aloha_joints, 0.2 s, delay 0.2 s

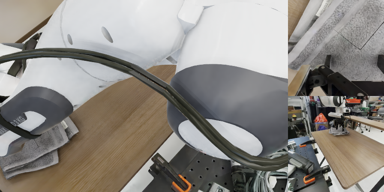R joints 27 53 -1 -86 -2 140 2, 639 314 20, 2 0 -100, -43 90 -1, 79. Camera 200 336 781, 34 -34 -88, -70 -71 0
[0.463, 0.920, -0.010, -1.494, -0.036, 2.442, 0.032, 0.88]

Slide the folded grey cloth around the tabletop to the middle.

[0.453, 1.018, -0.008, -1.313, -0.037, 2.334, 0.012, 0.87]
